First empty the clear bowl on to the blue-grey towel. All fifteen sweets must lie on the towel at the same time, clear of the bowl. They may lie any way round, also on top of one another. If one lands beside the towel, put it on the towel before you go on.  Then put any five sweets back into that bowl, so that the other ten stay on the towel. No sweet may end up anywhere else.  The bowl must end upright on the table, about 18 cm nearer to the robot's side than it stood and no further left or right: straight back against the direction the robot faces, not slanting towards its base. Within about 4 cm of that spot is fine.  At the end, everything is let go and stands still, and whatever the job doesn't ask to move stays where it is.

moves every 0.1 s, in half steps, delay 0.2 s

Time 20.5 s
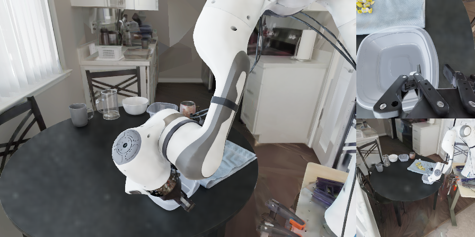C524 R506627387534582547566514426050e558480378

R522374545489504504500
R525392594483508510500
R526432639474510515500
R522466659467512518500
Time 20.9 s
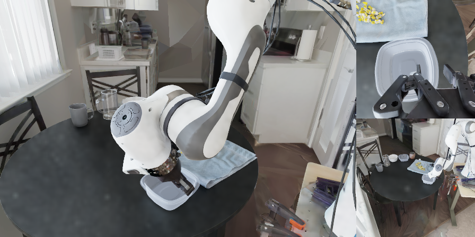C524 R506608394531584545564517425050e569470376

R518488664464512522500
R511496661464510522500
R504498656465510524500
R494496654468510525500
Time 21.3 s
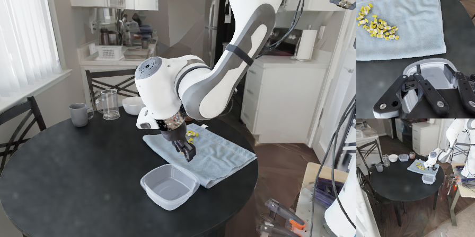C524 R509605419525591533557513419050e579465380

R484494657466508526500
R479498660466508526500
R474504659466508526500e508550594
R472512655467508527500e505560600
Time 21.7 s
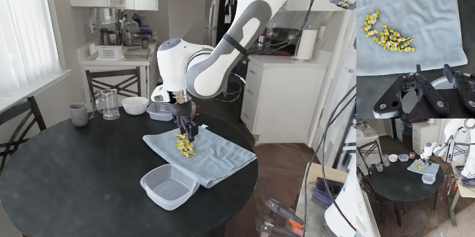C524 R511600446515597518550508414050e585467389

R470518636471506525500
R469520618471506523500
R471522587476504518500
R474520565478502514500
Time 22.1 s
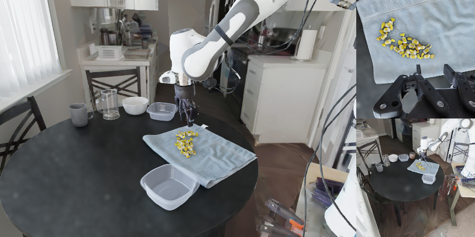C524 R511599465506599509546505411050e587471397

R476520536483500510500
R479516516485500506500
R481514503487498505500
R486514499489498504500
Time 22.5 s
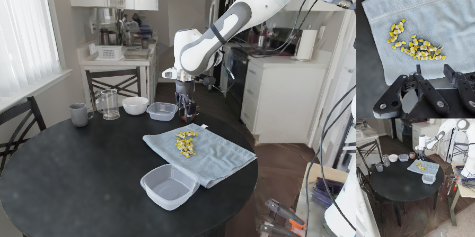C524 R509600473502600505544504410050e587475403

R488514500489498504500
R491514500489500504500
R492512502490500503500
R496510505493500504500
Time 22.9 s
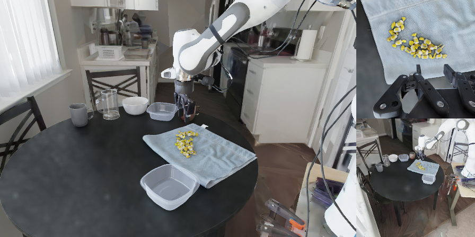C524 R508600473502600503545502411050e587476404

R497506504
hold
hold
R500496496
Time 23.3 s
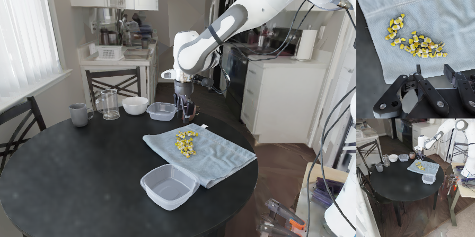C524 R507602474500600500545500411050e587478407

R500496496
R503496498
R503498498
R504498500
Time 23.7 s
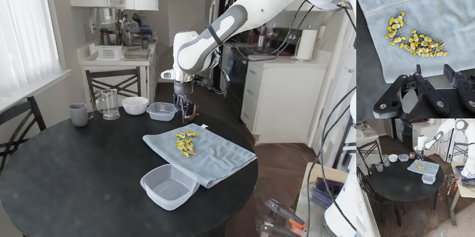C524 R507602473500600499545500411050e587478407

R504498500
R504498500
R504498500
R504498500
R504498500
R504498500
R504498500
R503498498
R503498496
R503500496
R503500496
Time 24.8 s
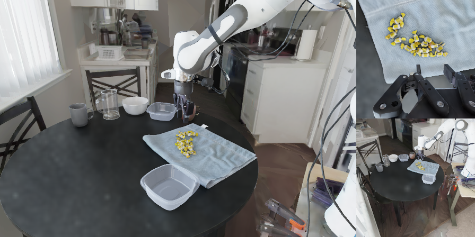C524 R507601474500600500545500411050e587478407

hold
hold
hold
hold
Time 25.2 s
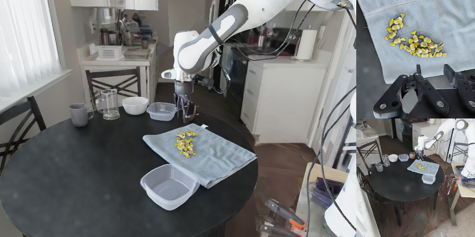C524 R508601473500600500545500411050e587478406

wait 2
R503516510500494500494
R507530521500486500494
R517552539500474500500
R518574554500464500500
R516582562501462502500
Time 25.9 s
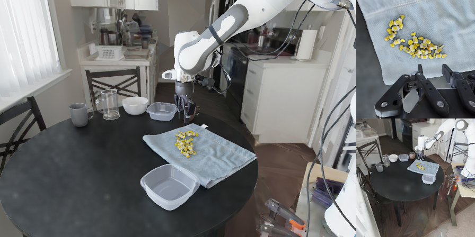C524 R510604474502600499550499413044e587479408

R509584566502462503500
R502570561501468506500
R495556553501474506500
R489536543503482505500
